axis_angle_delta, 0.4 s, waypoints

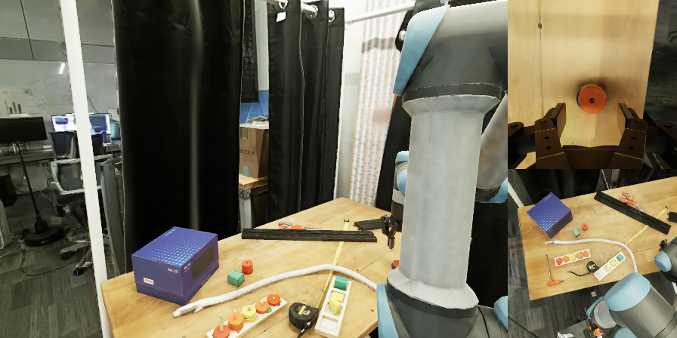R 298 -378 75, 0 0 -100, -100 8 0, 49. Camera 53 473 536, 71 -66 -25, -69 -73 -3

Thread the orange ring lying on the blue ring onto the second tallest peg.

position: 0.0 0.1 -4.4; rotation: 0.61 0.30 -0.73 0.1; gripper: 5.0
